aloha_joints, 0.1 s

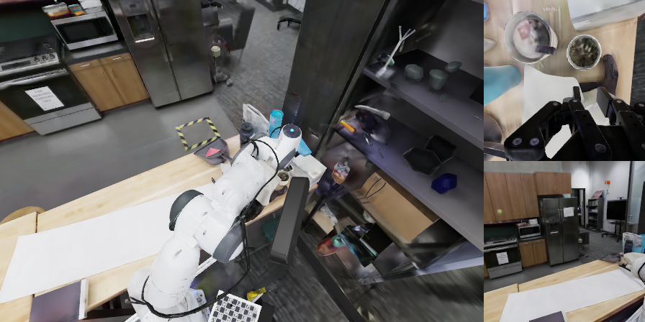R joints -83 33 9 -85 1 130 -154, 191 -732 222, 13 -17 -98, -96 22 -16, 25. Camera -149 -203 1116, 45 -35 -82, -62 -78 0
[-1.457, 0.581, 0.150, -1.492, 0.009, 2.265, -2.695, 0.30]

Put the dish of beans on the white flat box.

[-1.508, 0.708, 0.172, -1.365, 0.000, 2.252, -2.815, 0.30]
